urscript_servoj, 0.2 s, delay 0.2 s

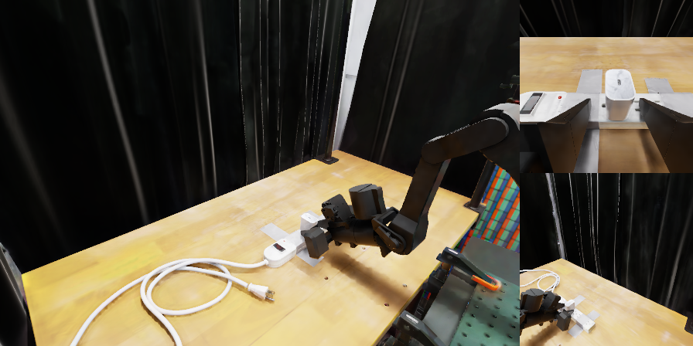R joints -2 138 51 60 -3 -1, 502 -14 45, 89 1 -45, 1 -100 0, 57. Camera 150 508 513, 65 -61 -45, -67 -74 3
servoj([-0.0434, 2.4006, 0.8848, 1.0427, -0.0465, -0.0239])
rq_move(87)

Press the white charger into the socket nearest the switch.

servoj([-0.0554, 2.2306, 0.6036, 1.1545, -0.0647, -0.0333])
rq_move(78)
